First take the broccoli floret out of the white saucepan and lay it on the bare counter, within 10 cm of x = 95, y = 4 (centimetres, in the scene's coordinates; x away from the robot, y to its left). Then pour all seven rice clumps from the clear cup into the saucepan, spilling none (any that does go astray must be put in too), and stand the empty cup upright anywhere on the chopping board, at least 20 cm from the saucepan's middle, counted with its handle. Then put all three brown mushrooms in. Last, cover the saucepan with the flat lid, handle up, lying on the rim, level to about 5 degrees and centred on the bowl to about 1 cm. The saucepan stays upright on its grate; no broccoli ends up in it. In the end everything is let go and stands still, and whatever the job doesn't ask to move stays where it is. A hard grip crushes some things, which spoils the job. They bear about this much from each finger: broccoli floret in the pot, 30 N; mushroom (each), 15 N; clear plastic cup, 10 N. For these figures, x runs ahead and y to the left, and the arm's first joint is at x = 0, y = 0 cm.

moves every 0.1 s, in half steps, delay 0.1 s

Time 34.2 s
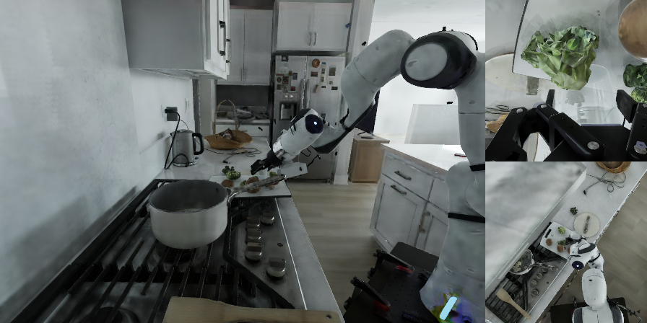C518 R514588486458568560418500442076e605484391

R504496498
R506492495
R517474480
R527458463
R538440446495502496500
R544446443492502497500
R562440429489504492500e645450465
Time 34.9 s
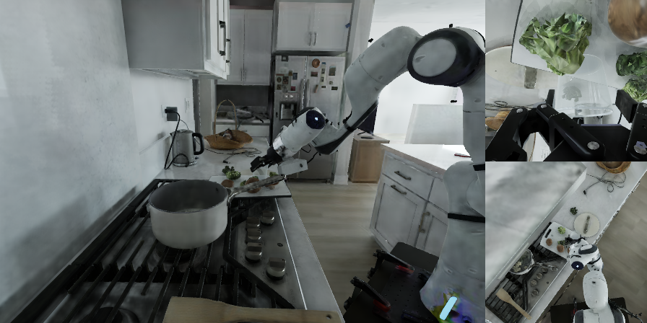C518 R513581483456568559419500441076e610481389

R558448428483506485500
R552462416477502481500
R540466405469498472500
R535486412470496473500
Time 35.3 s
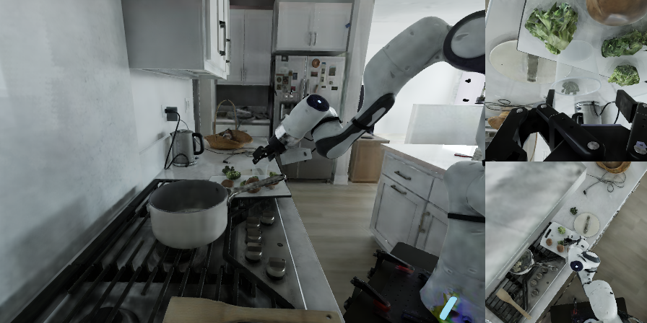C518 R516572477461574555418500442076e622477385

R514496406459494465500
R508508414461494469500
R485506402448490459500
R464512394438486452500
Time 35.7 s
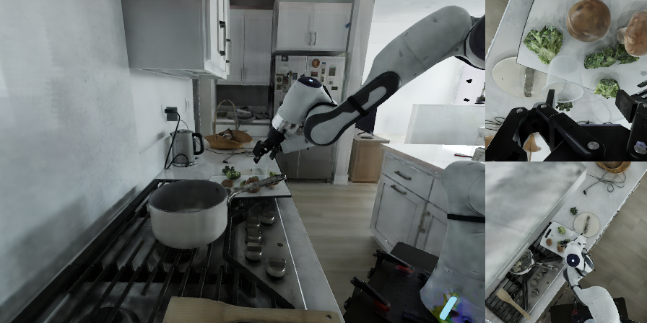C518 R516570467472587540420502440076e625476382

R444516387430482446500
R438536405438482452500
R441560429449484458500
R459568458467490468500e368548494
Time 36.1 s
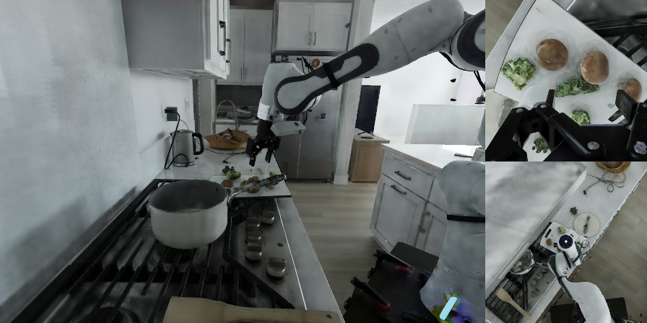C518 R510571453490599510425499433076e614478381

R477562478478494479500e402540495
R491538488488498486500
R499516487490498493500
R504500481491500496500
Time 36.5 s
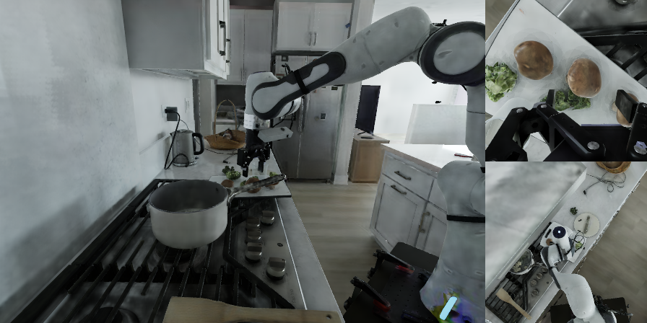C518 R506579453498600504427502432076e602483381

R507496478491500496500
R508498476491500496500
R508500476491500496500
R505502479492500497500
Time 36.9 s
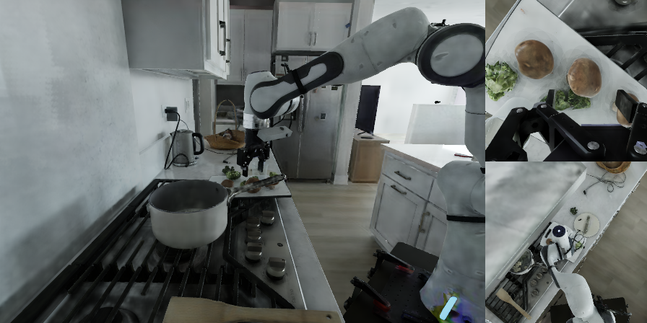C518 R506578451499600502427501431076e601483381

R502502487
R502502494
hold
hold
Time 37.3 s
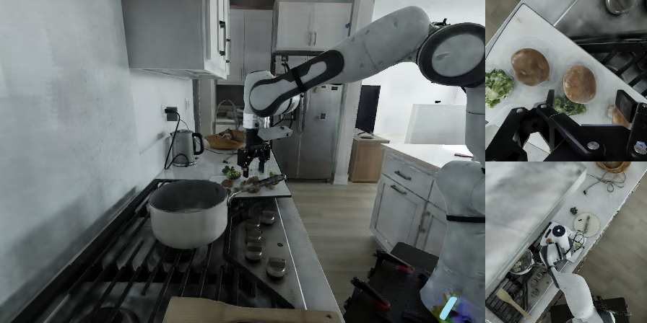C518 R507578449500600500427500431076e601483381

hold
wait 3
R499500502500500500489
R500500500500498500489
R500512500500496500491
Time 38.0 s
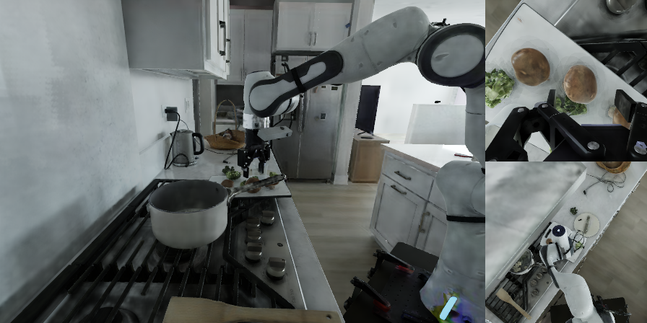C518 R507579450500600500427500431064e601483381

R500522500499494502500
R500542500
R500562500
R500568503
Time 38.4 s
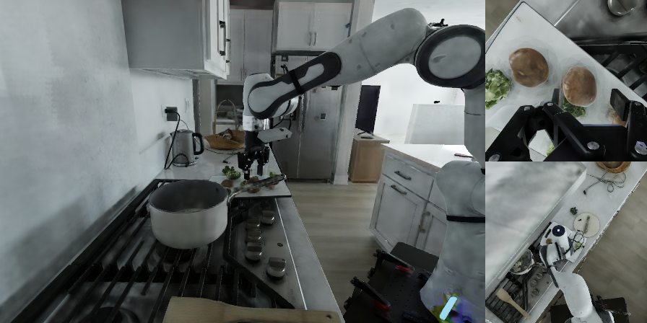C518 R507582449501600499429500429064e599484381

R500568503
R500550503
R499532502
R498516499
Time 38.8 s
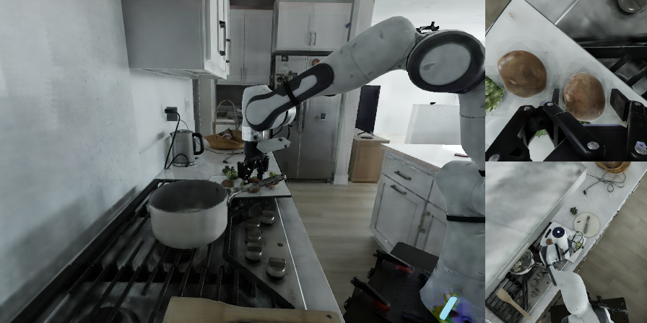C518 R507590450502600499429501429064e596486380

R498508499501498506500
R498506499501498506488
R498504499501500506488
R498504499501500506490
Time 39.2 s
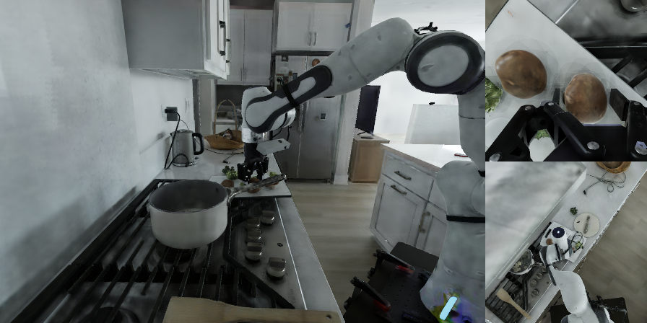C518 R507590450502600499430501429053e596486381

R502504497
R504504495
R505502494
R505498494
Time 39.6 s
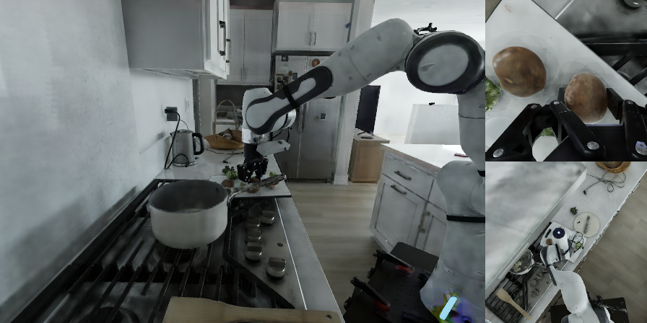C518 R506591450500600500429500429052e596486381

R505496494
R505484494
R504472495
R504442498
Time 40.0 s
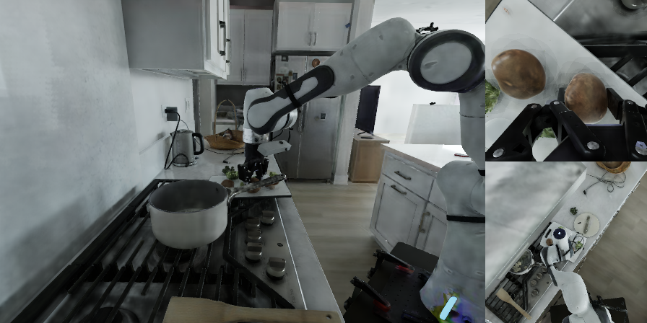C518 R506590450499600500430499429052e598485381

R504416501
R507388500
R506370502
R506386505502502494500
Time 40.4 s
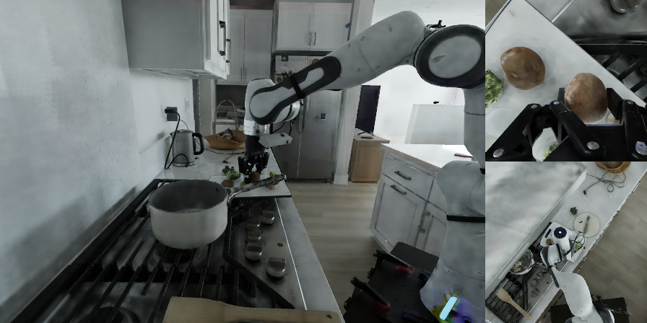C518 R506580449497600498431497428052e602483381

R508412506503504492500
R508448509504506491500
R508472509504506491500
R506486509504506491500
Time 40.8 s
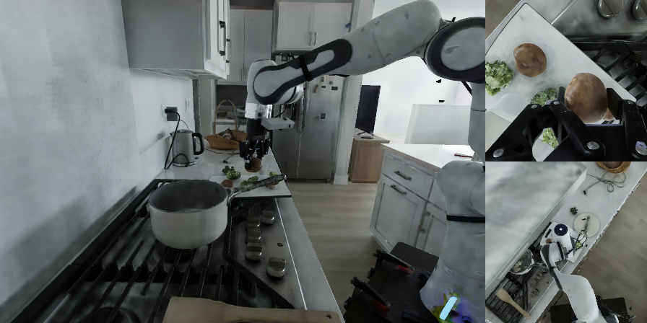C518 R506570448495600498431495427052e605481381

R506488509504506491500
R506488509504506491500
R506488509504506491500
R504488508504504491500
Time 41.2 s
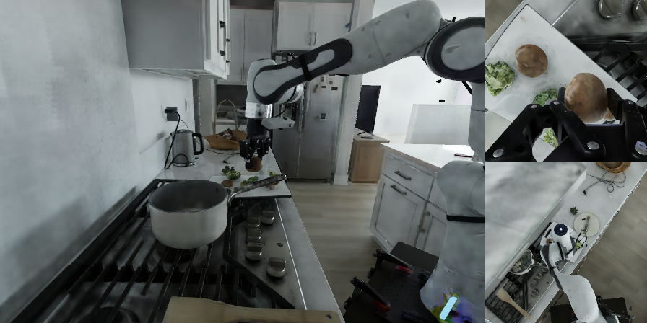C518 R507570449497600498430497428052e605481381

R500492507503502492500
R495498506
R495504506
R495506506
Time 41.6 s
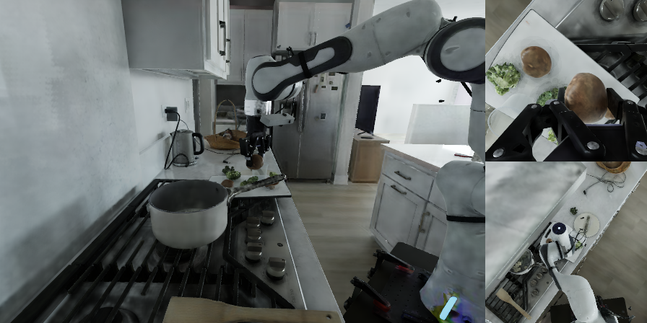C518 R507568449500600500430500429052e604482381

R498506503
hold
hold
R501496498
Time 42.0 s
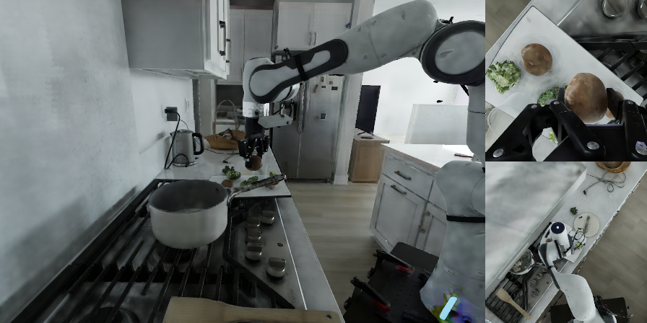C518 R507569450501600500430501429052e603482381

R502496497
R502498497
R502498497
R502498497
R502498497
R502498497
R502498497
R499490492
R497482488498498503500
R484456468498490503500
R472430447499484502500
R449428410499474502500
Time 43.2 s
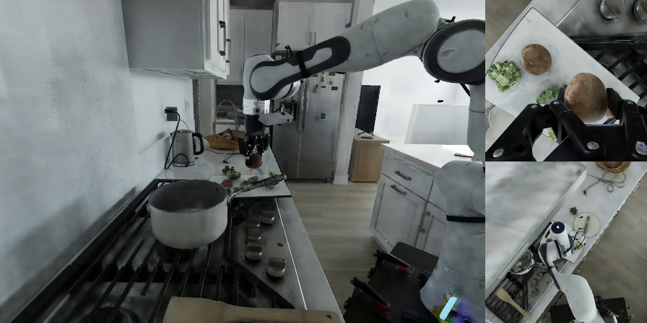C518 R506565447500600499431500428052e604482380

R433436386502466501500
R418462365503460500500
R411484355504458498500
R409500351504456498500
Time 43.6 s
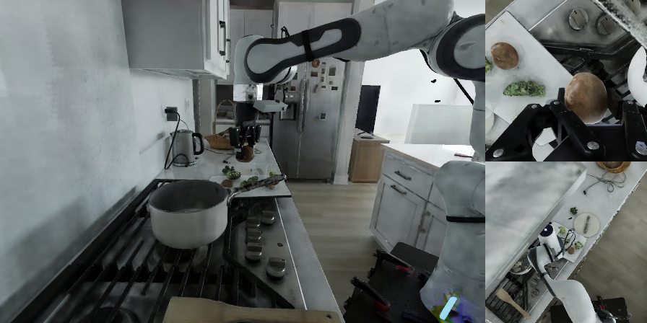C518 R495555427498600497444497417052e604481377

R404506354507456498500
R400514359507456498500
R398518363507458498500
R404540377505466496500
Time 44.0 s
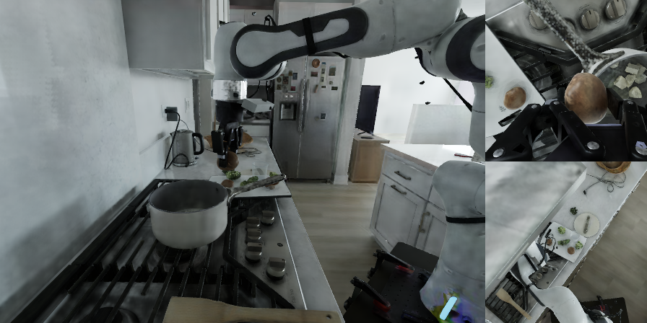C518 R483555403498600498463498407052e599483372

R411562392504474498500
R430594423501484498500
R442618450501490498500
R457632478
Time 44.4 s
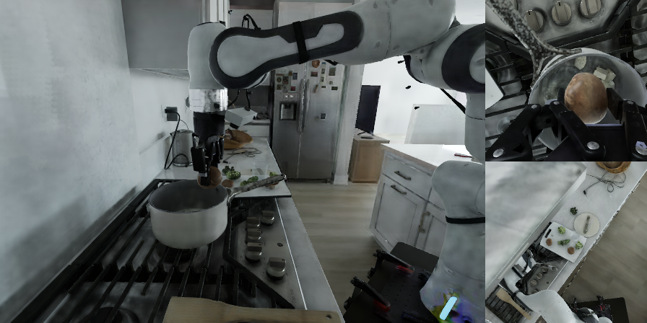C518 R474564388501600499473500404052e592488367

R468638493e460530500
R478626499e471522506
R486608499
R490574503
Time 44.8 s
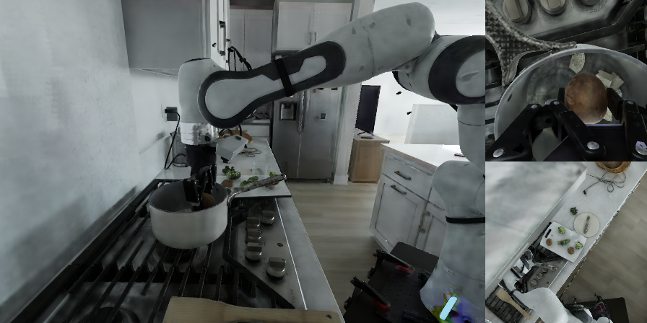C518 R471581386502600500473500404052e587491366

R490548503
R492528501
R492520501
R492518501499498504512
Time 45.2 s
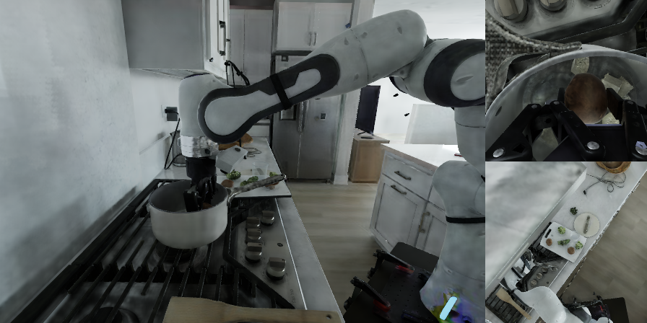C518 R471585387502600500473500404052e586492367

R492518501499498504512
R493518500499498504510
R494516501
R497514500
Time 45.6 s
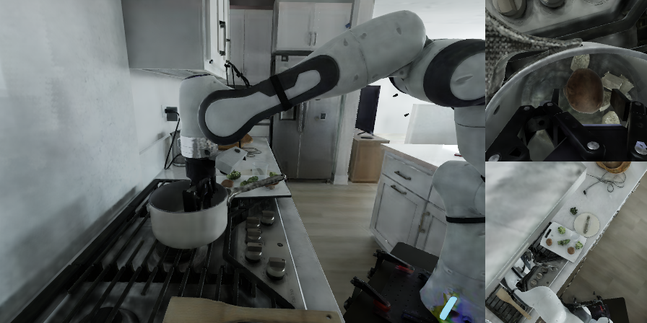C518 R470586387500600500474500404065e586492367

R500508500
hold
hold
hold
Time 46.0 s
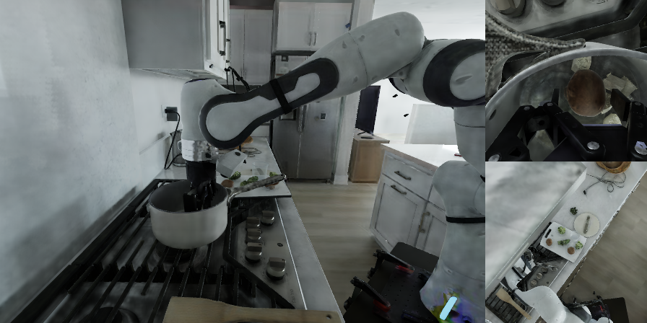C518 R470587387500600500474500403065e586492367

hold
R498490499
R498484499
R500450500
R500414500
R507374515500492500513
R515348531500486497513
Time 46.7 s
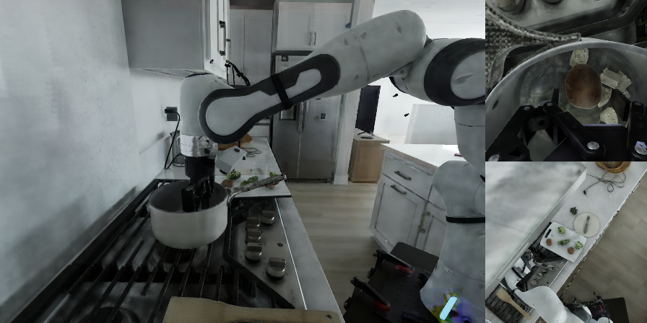C518 R468581386498600499475499403066e587491368

R531354575501470496512
R544372612504458495500
R572416638505452494500
R594450646505452494500
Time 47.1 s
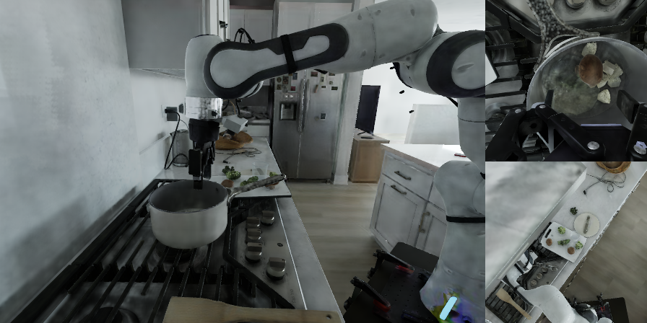C518 R472561399497600498493498400078e592488372

R617478641505456494500
R636494632502458494500
R649500625502458494500
R651500621502458497500
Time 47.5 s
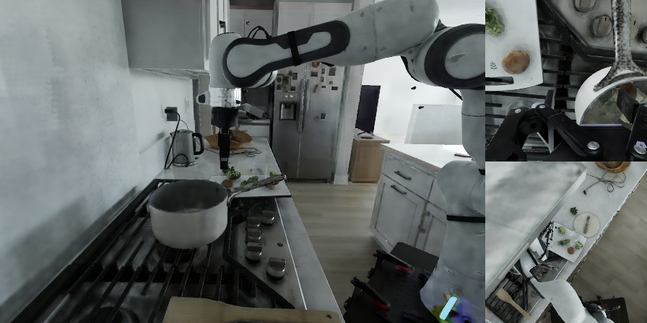C518 R487559422499600499515499401078e599484378

R650500620501460498500
R647500621502460501500
R639512615502462501500
R631524609502462501500
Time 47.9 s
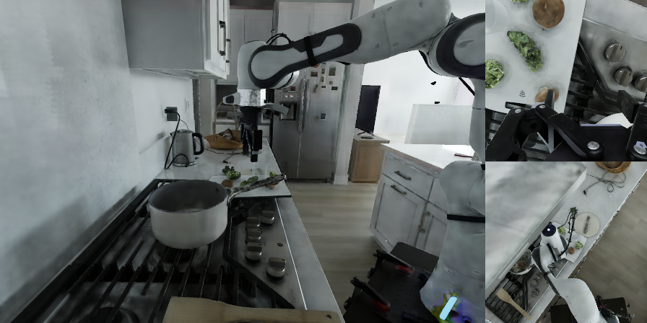C518 R507560442500600499534499406078e609480381

R609552588502468501500
R589576571502472501500
R560588544503480500500
R539592524503486500500
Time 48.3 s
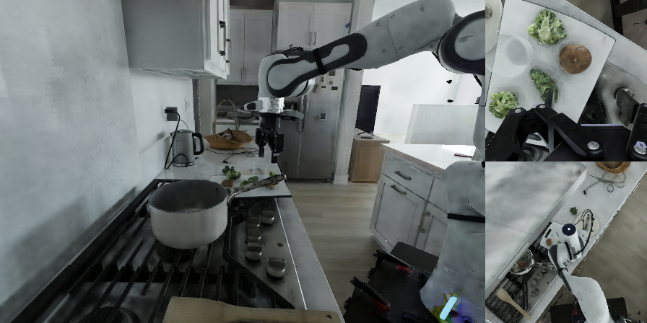C518 R521570455500600499547499412078e614478384

R520566510503492500500
R508544506
R502520507
R500506507
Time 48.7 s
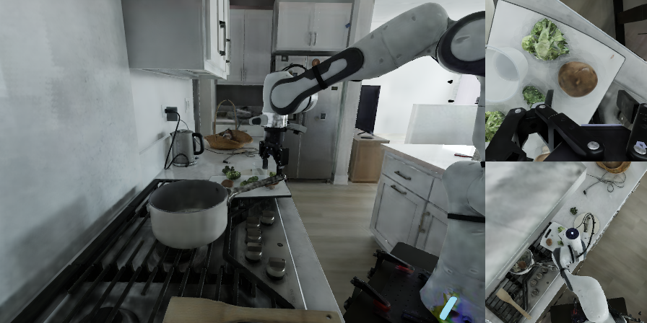C518 R524579456500600499551499414078e613479384

R500498507
R500498507
R500498507
R501498506
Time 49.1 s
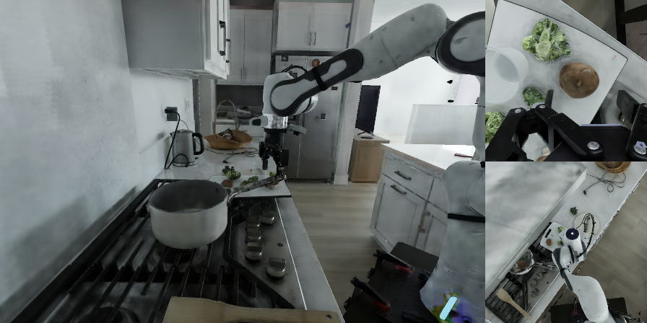C518 R524579456500600500551500414078e613479384

hold
hold
hold
hold
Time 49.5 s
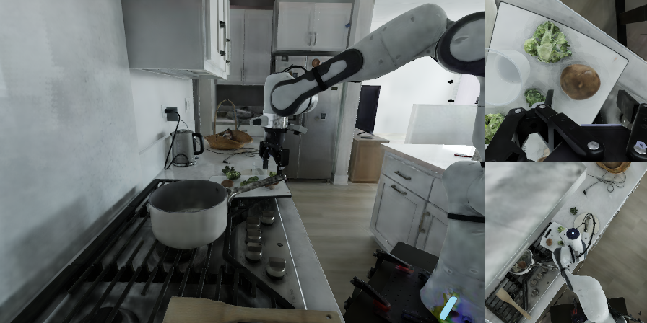C518 R524579457500600500551500414078e613479384

hold
hold
hold
hold
R499500502500498500490
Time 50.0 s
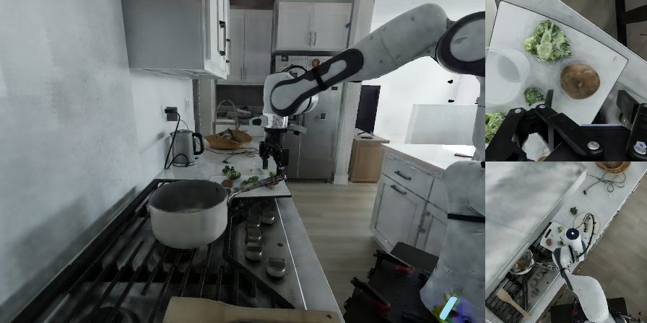C518 R524579457500600500551500414078e613479384

R500500503500496500490
R502512504500494500491
R505522504500492500500
R505546504498492499500
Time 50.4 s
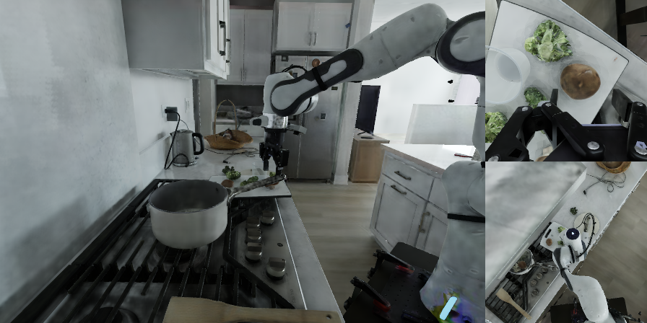C518 R524579457500600500553500415068e613479384

R506566502
R504572501
R503568500
R503548500
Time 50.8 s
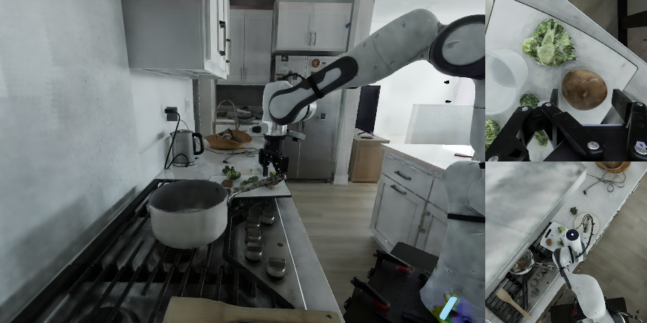C518 R524588457501600500555500416068e610480385

R504528498
R504514498
R504504498
R505502496498500503489
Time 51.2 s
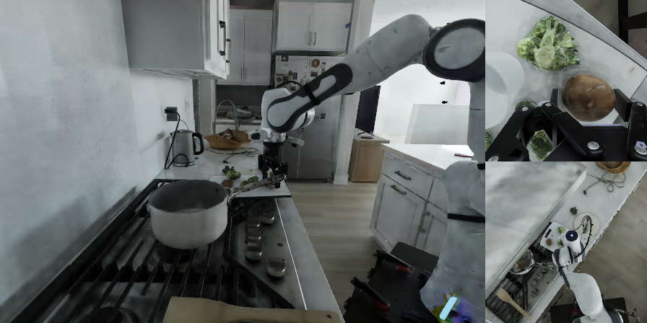C518 R524591458502600500555500416068e608481385

R505502496498500503488
R504502495498500503490
R505502494
R505502494
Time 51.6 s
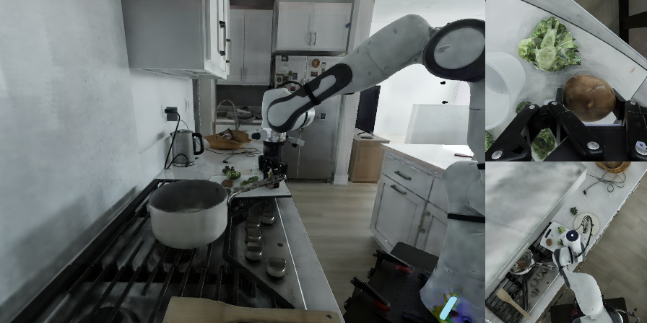C518 R524591458501600500555500416056e608481385

R505502494
R505498494
R505496494
R505486494
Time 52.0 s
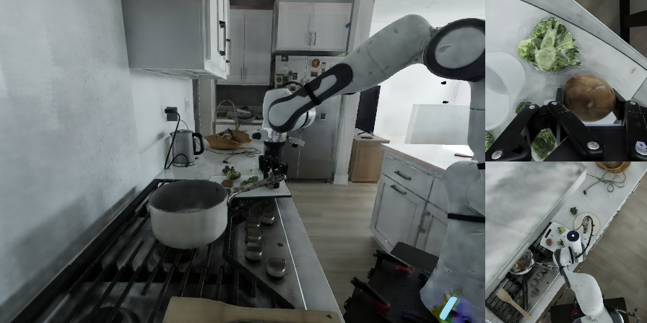C518 R524591458500600500555500416056e608481385

R504474495
R502444494
R502416494
R504388495
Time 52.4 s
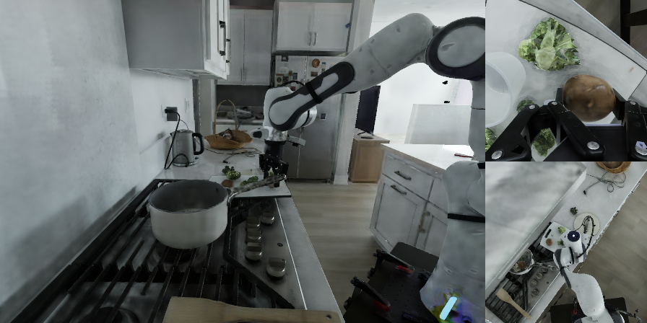C518 R524588458498600499555500416056e611480385

R504370498
R504386501
R504410501502502494500
R506446502503504492500
